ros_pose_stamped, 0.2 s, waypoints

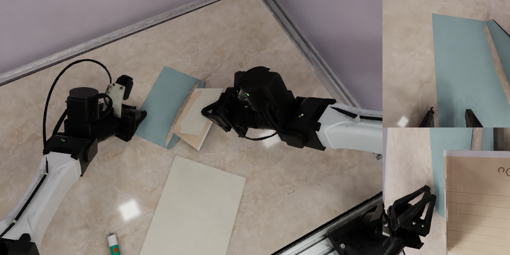R 390 -171 114, 60 49 -63, -50 -39 -78, 2. L 502 -30 22, 28 -74 -61, -81 -52 26, 31. Camera 147 1 766, 32 -17 -93, -45 -90 1
right_pose: {position: {x: 0.3904, y: -0.1706, z: 0.1137}, orientation: {x: -0.813, y: 0.393, z: -0.183, w: 0.389}}
right_gripper: {position: 0.0023}
left_pose: {position: {x: 0.5015, y: -0.0300, z: 0.0218}, orientation: {x: 0.814, y: -0.379, z: 0.315, w: 0.308}}
left_gripper: {position: 0.0313}

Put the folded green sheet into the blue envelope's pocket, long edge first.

right_pose: {position: {x: 0.3970, y: -0.1653, z: 0.0856}, orientation: {x: -0.813, y: 0.393, z: -0.182, w: 0.388}}
right_gripper: {position: 0.0000}
left_gripper: {position: 0.0306}
